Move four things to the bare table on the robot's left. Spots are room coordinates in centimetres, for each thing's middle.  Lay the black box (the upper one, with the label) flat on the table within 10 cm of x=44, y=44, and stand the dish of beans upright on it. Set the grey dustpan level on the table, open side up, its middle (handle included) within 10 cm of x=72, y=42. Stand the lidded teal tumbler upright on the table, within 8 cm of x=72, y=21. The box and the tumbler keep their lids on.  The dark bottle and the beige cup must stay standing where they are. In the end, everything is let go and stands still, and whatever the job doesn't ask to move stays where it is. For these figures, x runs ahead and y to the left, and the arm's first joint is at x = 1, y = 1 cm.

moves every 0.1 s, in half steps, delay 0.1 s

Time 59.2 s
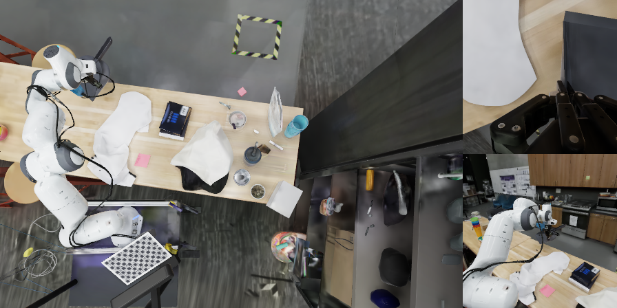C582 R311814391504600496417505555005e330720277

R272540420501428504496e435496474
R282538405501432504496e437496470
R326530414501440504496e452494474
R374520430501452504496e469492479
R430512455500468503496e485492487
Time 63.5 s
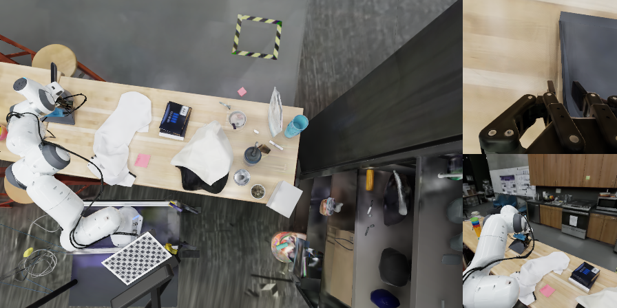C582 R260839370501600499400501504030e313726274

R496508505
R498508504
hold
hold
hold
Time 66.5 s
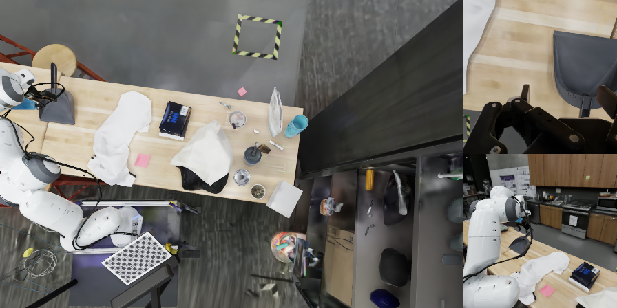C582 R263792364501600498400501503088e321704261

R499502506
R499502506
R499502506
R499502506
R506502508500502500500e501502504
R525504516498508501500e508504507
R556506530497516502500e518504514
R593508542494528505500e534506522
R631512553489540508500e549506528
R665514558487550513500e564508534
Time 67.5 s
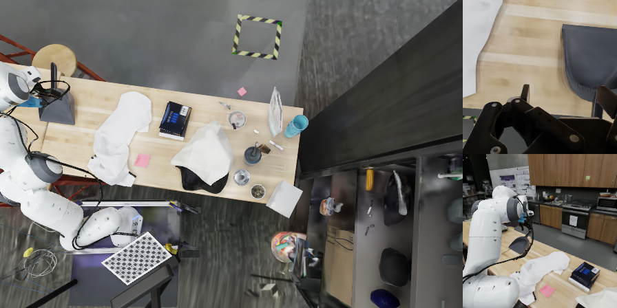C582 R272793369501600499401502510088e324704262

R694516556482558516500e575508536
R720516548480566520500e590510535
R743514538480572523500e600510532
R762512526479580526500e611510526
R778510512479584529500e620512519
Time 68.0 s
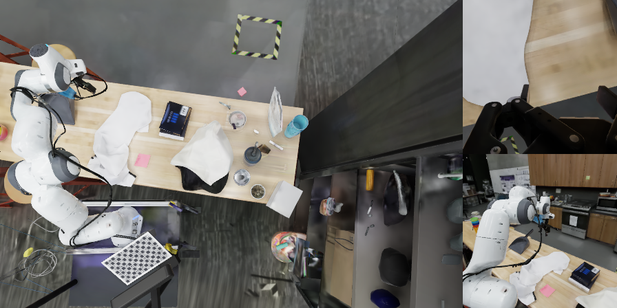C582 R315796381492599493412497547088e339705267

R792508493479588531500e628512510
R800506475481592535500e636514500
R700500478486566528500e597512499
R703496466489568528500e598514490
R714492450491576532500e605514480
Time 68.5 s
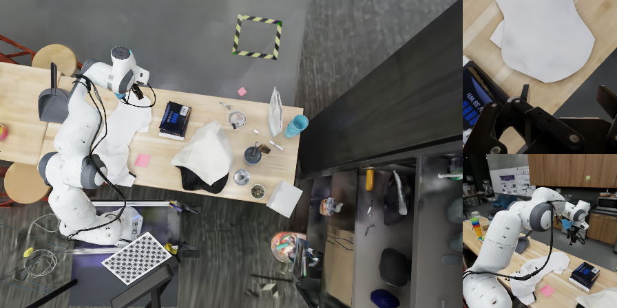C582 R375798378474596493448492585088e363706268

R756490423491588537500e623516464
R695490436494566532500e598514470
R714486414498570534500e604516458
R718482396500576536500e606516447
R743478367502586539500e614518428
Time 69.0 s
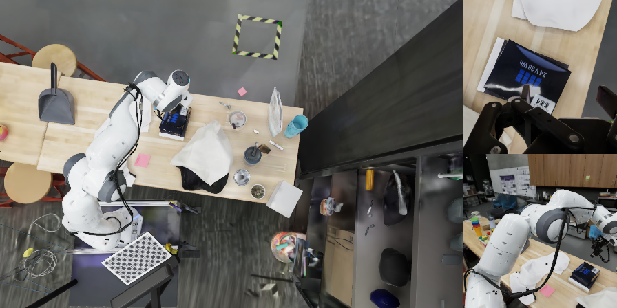C582 R421798361459591506493491599088e381707260

R678478397503564533500e587516443
R683476378505568534500e587518433
R681472362510572536500e583518421
R697468332512580536500e586518404
R707464297516584538500e585518387
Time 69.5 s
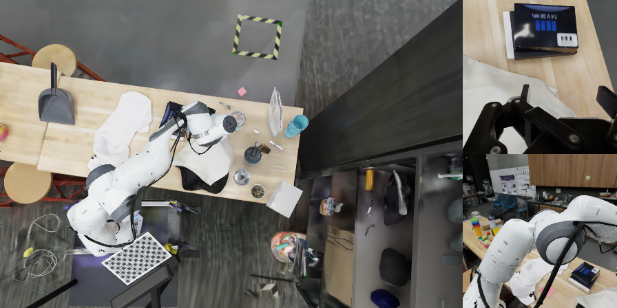C582 R459796336453584526536492593088e397708248

R642468354515560529500e562518417
R627464353516556528500e554518416
R615464354518556527500e544518416
R619460336519562528500e542518407
R618458312523562527500e539518397
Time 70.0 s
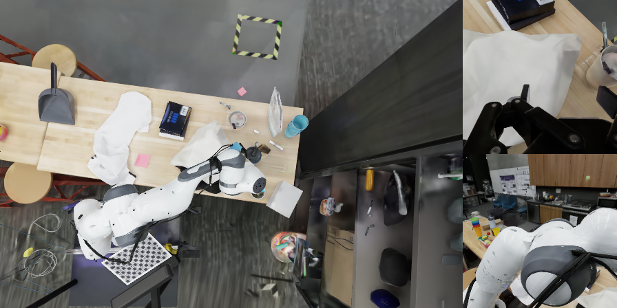C582 R494793295460574553576495565088e408709228

R607458307524560525500e534518396
R589460324524554522500e526518405
R569462354522544519500e519516420
R552464390519536515500e514516436
R540468427517526512500e512516453
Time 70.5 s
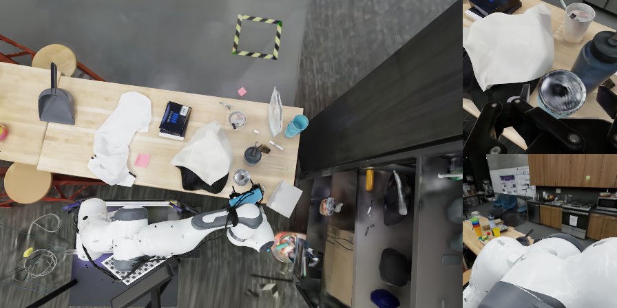C582 R511789255475565572594498534088e412710210

R526472462516518511500e510514470
R518476494512510509500e511514484
R511480511510506507500
R509480518509502506500
R509480518509502506500
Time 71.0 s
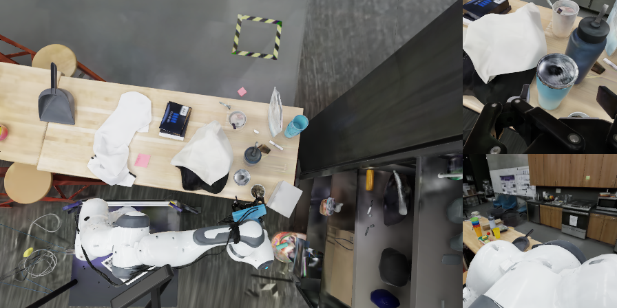C582 R514787246480562576597500525088e412710205

R509482516509502506500
R508482514509502506500
R507486510508502504500
R506492505
R503494500
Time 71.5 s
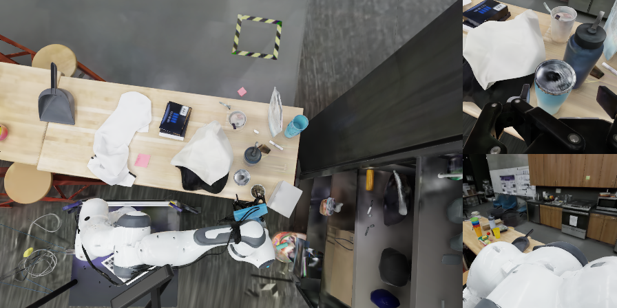C582 R515786248480559578597501524088e413711205

hold
hold
hold
hold
hold
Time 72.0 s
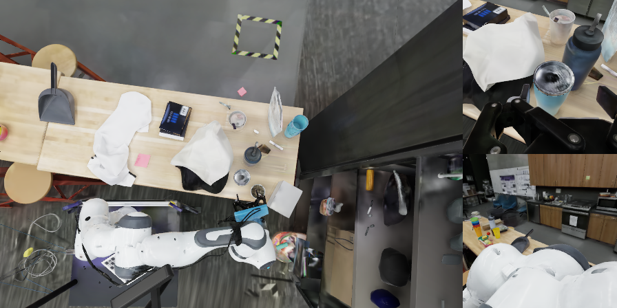C582 R516785248480558579597501524088e414713205

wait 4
R503574510e516522505
R499714526e549572515
R499710526e547570515
R489746531e553586520
R491664522e535560516
R497586510500498493500
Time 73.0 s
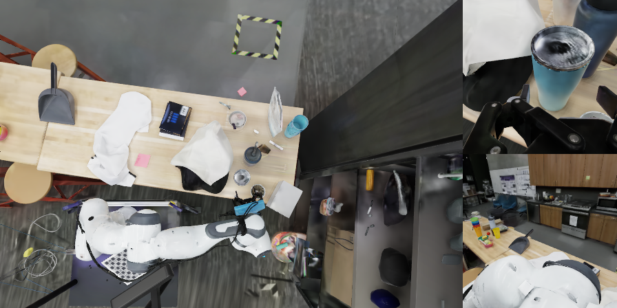C582 R514814251478557579597504523088e420721206

R506526501498498491500
R509494496497498490500
R509490496497498490500
R506494495497498492500
R502498496497500492500
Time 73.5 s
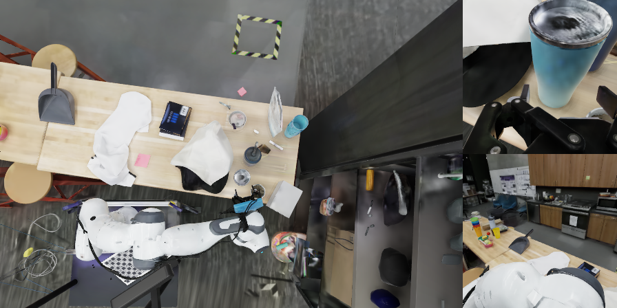C582 R514821253479556580597503524088e422726207

R498504497
R494506499
R491506502
R491504502
R494500499
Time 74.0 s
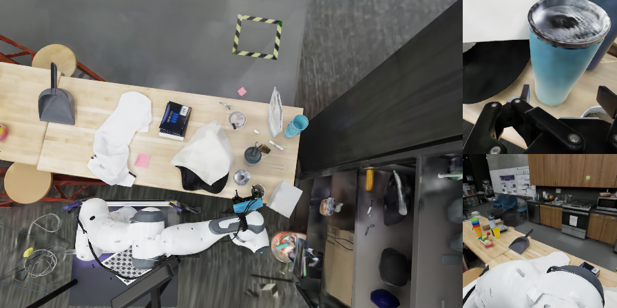C582 R515821252480558579597500524088e422725207

R496498498
hold
hold
hold
hold
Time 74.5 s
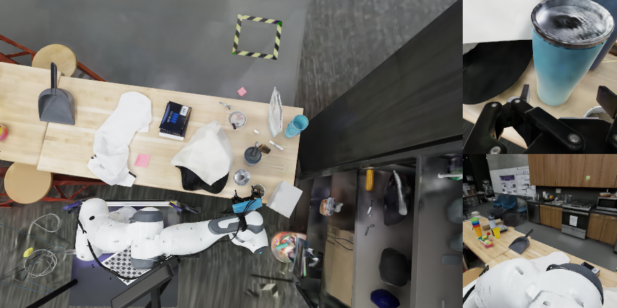C582 R514821252480558579597501524088e421724208

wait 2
R497518522
R492536542
R487552563
R484560575
R488556570
R491548557
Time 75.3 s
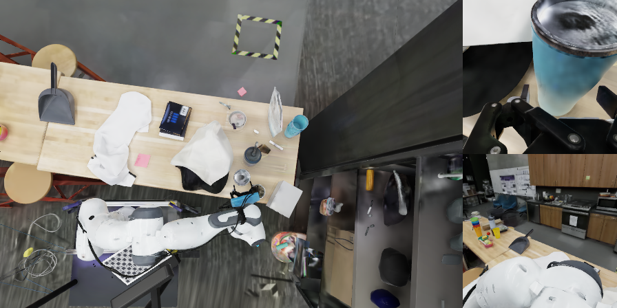C582 R512826258481559579597501523088e421724210

R498534537
R500524523
R504514512
R506510508
R506508505
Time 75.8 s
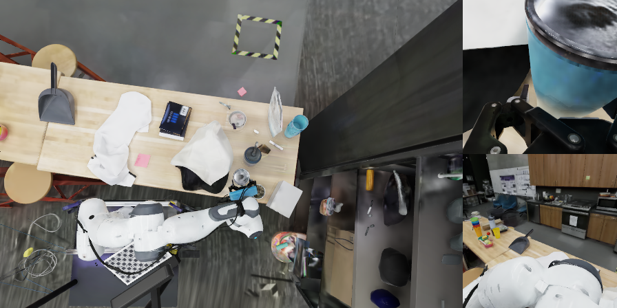C582 R510831266480559578597501524088e422726213

R506508505
R506508505
R506508505
R506506505503498500462
R507502502503498500462
R507500500501500502465
R504500499501500502470
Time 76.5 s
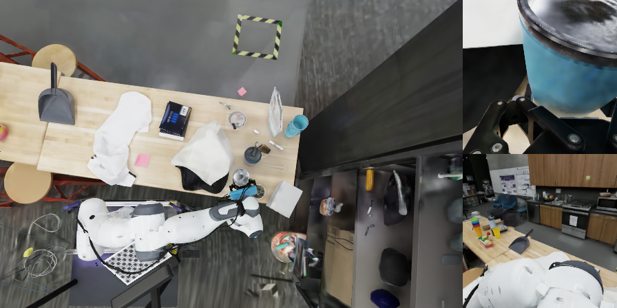C582 R511832267480558579597501524080e422727213

R504500499500498500470
R502500499498498501470
hold
hold
hold
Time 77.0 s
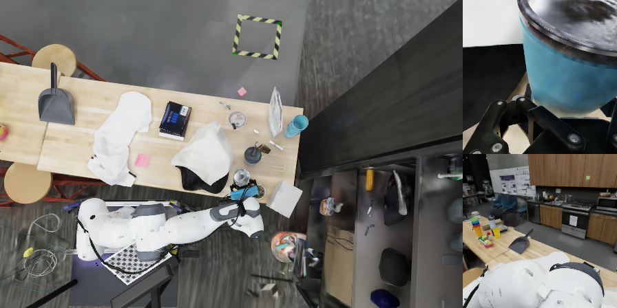C582 R511832267480558579597500524080e423728213

R498500497
R498480497
R498460497
R496418498
R494374499
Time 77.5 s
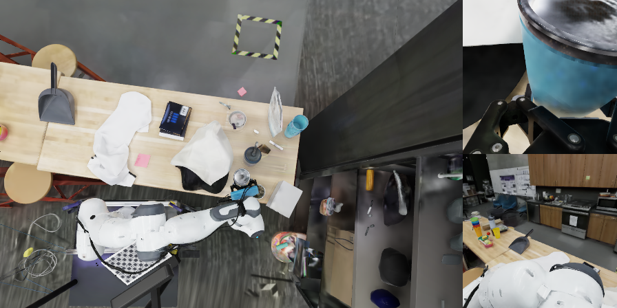C582 R512832266480558579597500525080e423728213

R492338499
R488320497
R484360495
R478366494
R472368493
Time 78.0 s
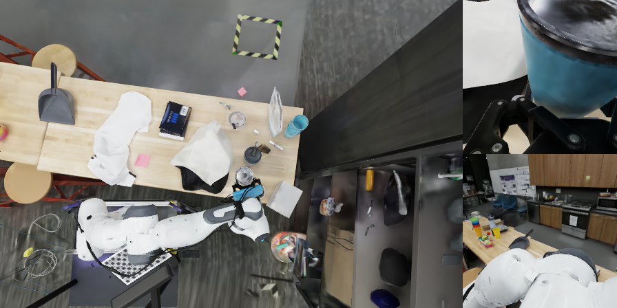C582 R515809267480558579597499525080e418718212

R472356493
R474342495
R475330494
R478328494
R479374496
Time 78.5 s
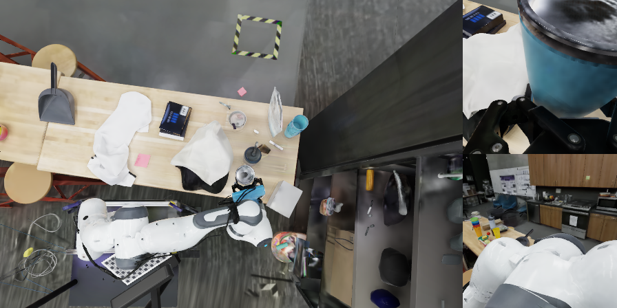C582 R514785267479558579597500525080e412710212

R482420496
R483462498
R484484499
R484488499
R484488499
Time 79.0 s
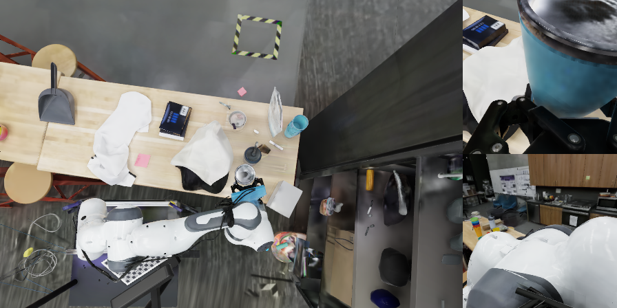C582 R513774266480559578597500525080e409706211

R487488500
R490488500
R490488500
R491488502
R494492502
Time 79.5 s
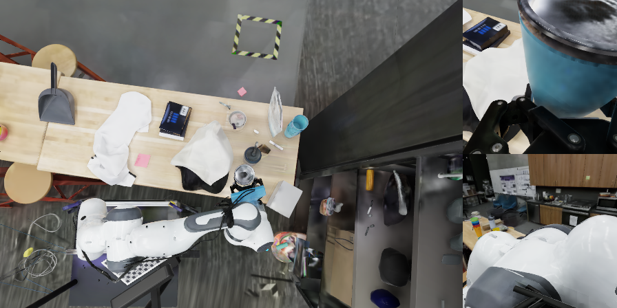C582 R512773266479559578597501525080e408705211

R497496502
hold
R502502503
R505502504
R505502504
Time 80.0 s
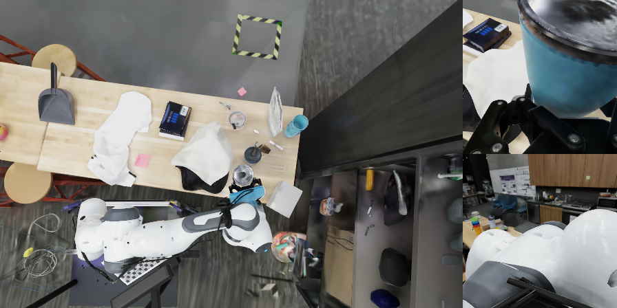C582 R511772266479559578597502525080e407704211

R505500504
R507500502
R507500502
R506502501
R506502501
R506502501
R503504510e502502503
R495508539502496499490e503502513
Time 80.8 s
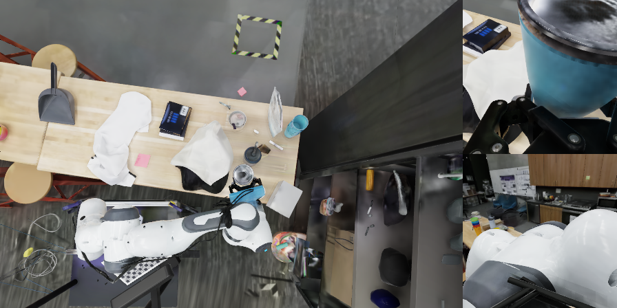C582 R511772266479558579597501524080e407704212

R480514583502490499490e502504529
R460524636502482499490e502506549
R436534687503476498490e499508568
R410542728503470498490e496510586
R377550758503466498490e486512601
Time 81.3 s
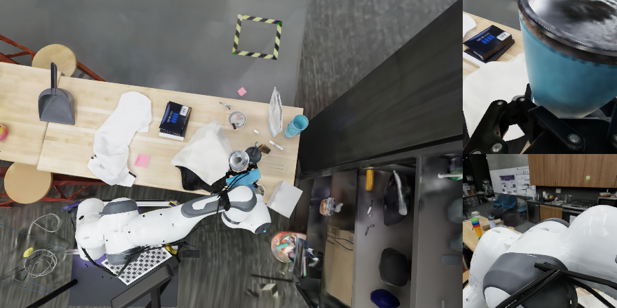C582 R505774287473557577595501532080e406705219

R406540683503474498490e490510573
R382542691503472498490e482510579
R349546704503468498490e473512586
R295552739504460499490e458514603
R337544682503468498490e466512581
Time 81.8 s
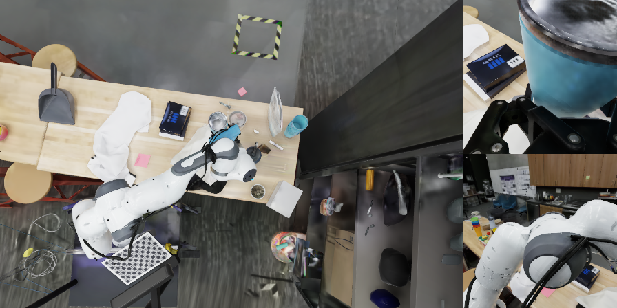C582 R480781331458556572586501550080e402706236

R299552691502464496490e452512589
R261556688503462498490e439514592
R320542630503472498490e454510565
R273550641502466496490e436510574
R226556639503462498490e421512578
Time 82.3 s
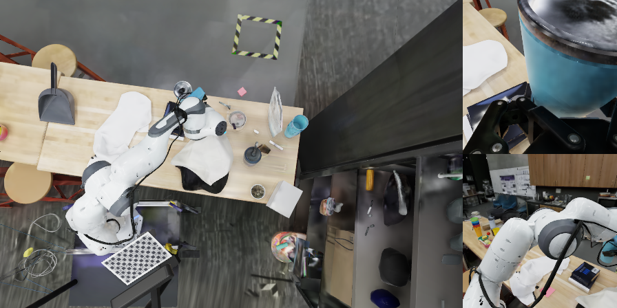C582 R437790369443555560573501568080e392708254

R291542599503470498490e439510559
R246552599502466496490e422512562
R212556584502462496490e409512562
R284542554503472498490e430508543
R250548545502468496490e416510544
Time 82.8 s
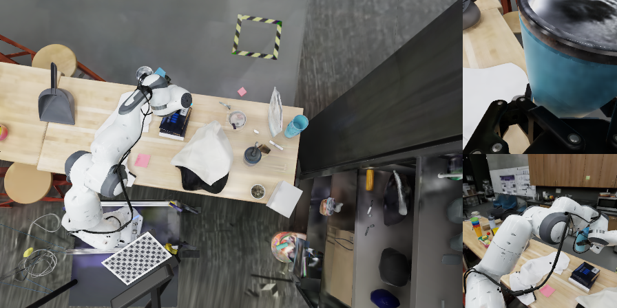C582 R387799391431555546557502582080e377710266

R228552526502466496490e408510540
R301538513503474498490e431508528
R277544502502472496490e419510526
R271544486502470496490e416510522
R257546472502468496490e411510518
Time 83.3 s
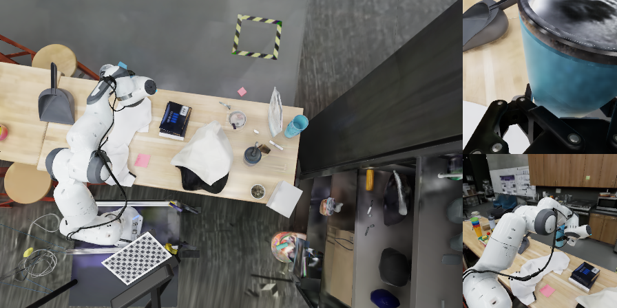C582 R339807396424557533541502591080e360712273

R262548463502470496490e410510514
R296542460504474495490e419510509
R348534463505478496490e438508505
R411522472503484498490e464506502
R466510486504490499490e487504503
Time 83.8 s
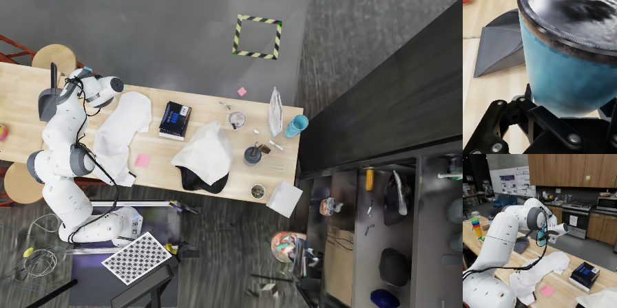C582 R297814389421558519526503597080e345713275

R500504497506494501490
R511502502
R507500500
hold
R496500495
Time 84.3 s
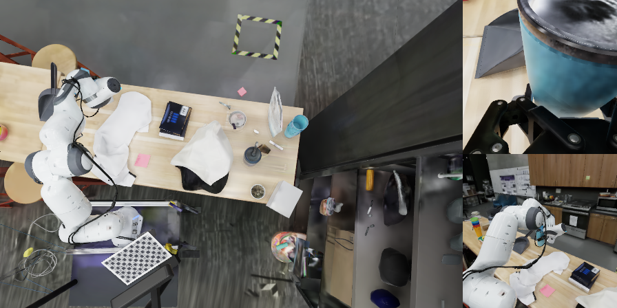C582 R295815389422559519524502597080e343713275

R496500495
R496500495
R496498498
R497498500
hold
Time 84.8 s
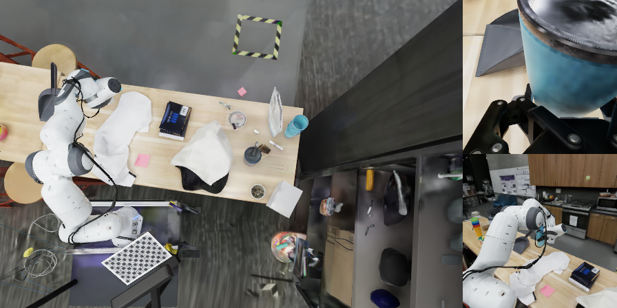C582 R295815388421558518522500597080e343713275

hold
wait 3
R498524501
R500548503
R500570503
R501584504
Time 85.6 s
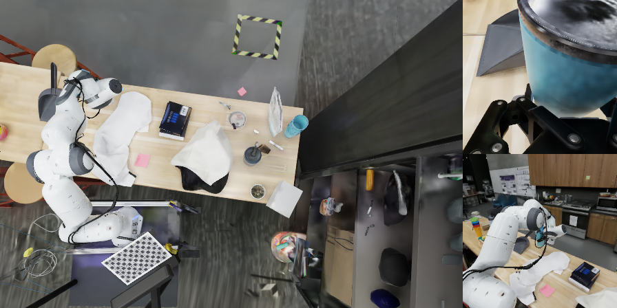C582 R295818387420558517522501598080e343715276

R501576512
R502564516
R502542519
R500528520
R501516517
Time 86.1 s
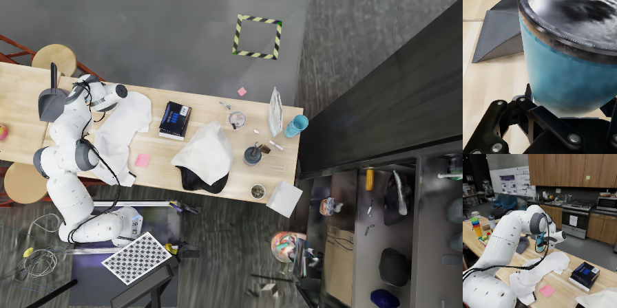C582 R295830386420557516521502598080e344721280

R501512517
R501508514502504496514
R501508514502504496508
R503506513502504496508
R503508510
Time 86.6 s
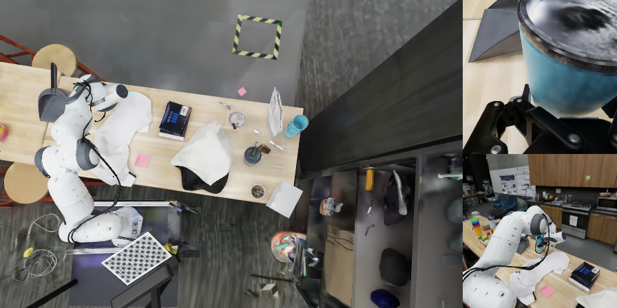C582 R294831387419557516521502598087e343722281

R505512506
R505514506
R505514506
R504512505
R504512502
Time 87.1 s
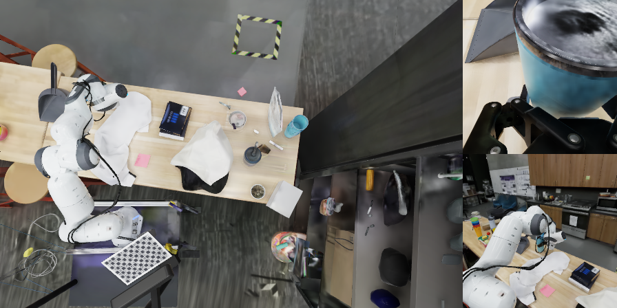C582 R295831388420557518522501598088e343722281

R501508502
R500504500
R525496493
R553488487
R580480479
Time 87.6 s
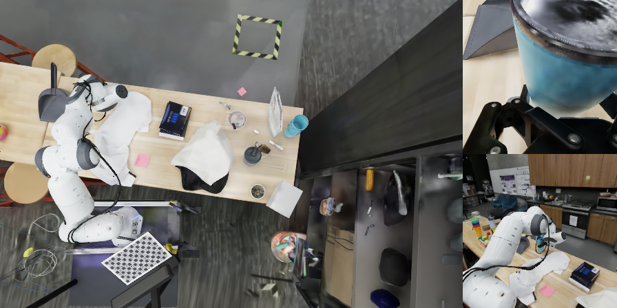C582 R296833388421558519523501597088e344723281

R600472469
R579472465
R564438459498494501500
R549408455497492500500
R535376453497492500500
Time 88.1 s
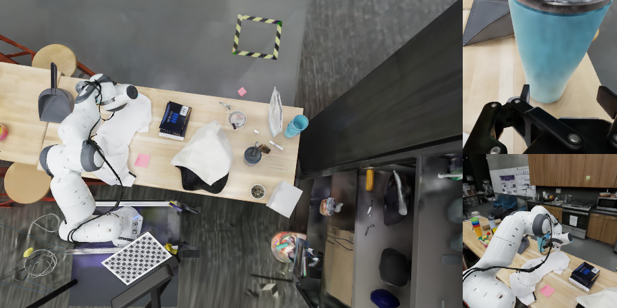C582 R310830389421558522526500597088e349720280

R528354454496492498500
R524346452494494499500
R522346450492494499500
R523352447492496499460
R523358447492496499460
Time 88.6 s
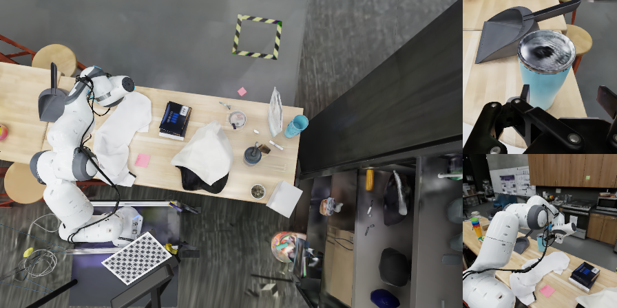C582 R314805389421557521524497597087e350709272

R520402450492496499460
R514444452490496497460
R510482454490496497460
R507502457490496497466
R507506460490496497475
